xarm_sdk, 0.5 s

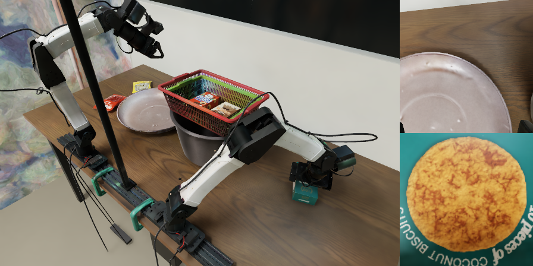R 437 -502 43, 47 16 -87, 34 -94 1, 88. L 370 182 362, 72 -9 -69, -12 -99 0, 59. Camera -283 -571 759, 60 48 -64, 63 -77 1
right.set_servo_cartesian([437.3, -501.9, 43.3, 179.4, -29.4, 19.9])
right.set_gripper_position(839)
left.set_servo_cartesian([369.6, 181.7, 361.8, -179.6, -46.6, -7.3])
left.set_gripper_position(562)

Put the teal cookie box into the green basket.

right.set_servo_cartesian([436.5, -500.8, 31.6, 179.9, -29.4, 19.8])
right.set_gripper_position(850)
left.set_servo_cartesian([369.5, 181.6, 361.6, -179.6, -46.6, -7.3])
left.set_gripper_position(573)
